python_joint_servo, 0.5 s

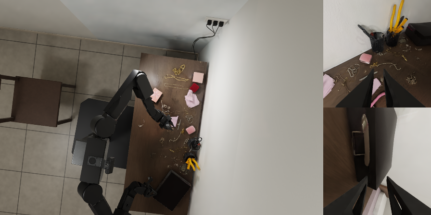R joints -55 52 112 -110 10 -36 74, 408 -262 86, 85 -23 -47, 43 -21 88, 42. L joints 59 -63 -100 110 70 23 5, 444 240 133, 79 -44 -42, -51 -86 -7, 21. Camera 283 426 2003, 3 -3 -100, 98 20 2
right.servo_j([-0.952, 0.899, 1.950, -1.920, 0.180, -0.621, 1.294])
right.gripper.move(0.042)
left.servo_j([1.028, -1.106, -1.746, 1.920, 1.218, 0.402, 0.090])
left.gripper.move(0.021)

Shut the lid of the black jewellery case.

right.servo_j([-0.997, 1.007, 1.948, -2.055, 0.193, -0.581, 1.316])
right.gripper.move(0.070)
left.gripper.move(0.022)
